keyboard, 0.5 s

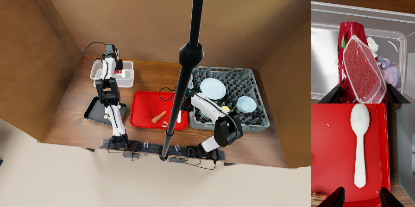R 195 866 418, 4 99 16, 98 -1 -18, 36. L -269 827 740, -5 85 52, 99 -1 11, 41. Camera 992, 1 88 47, 100 -1 0

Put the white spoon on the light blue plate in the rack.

R> d1 s1 L> a16 f3 w14 i1 x41
